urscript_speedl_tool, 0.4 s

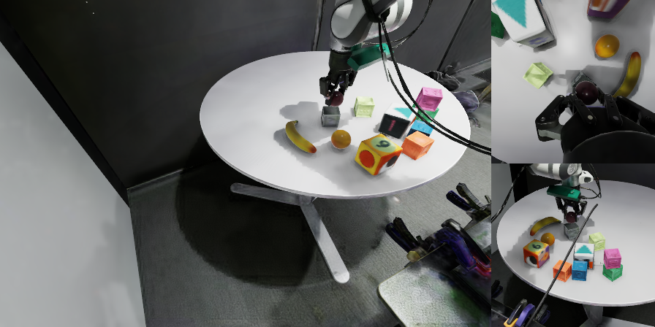R 261 436 705, 1 100 0, -86 1 -50, 52. Camera 533, -6 71 70, 100 8 0

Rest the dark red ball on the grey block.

speedl(in_tool([-0.004, 0.001, 0.042, 0.00, 0.00, 0.00]), a=5)
rq_move(220)
